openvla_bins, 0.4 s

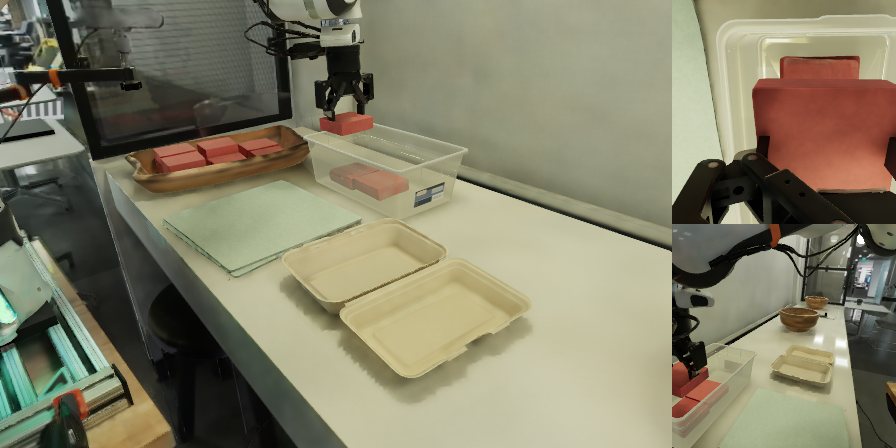R 25 -231 1044, 6 90 43, 82 -29 49, 78. Camera 409, -5 -89 -45

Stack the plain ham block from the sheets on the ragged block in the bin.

134 127 134 128 127 128 111
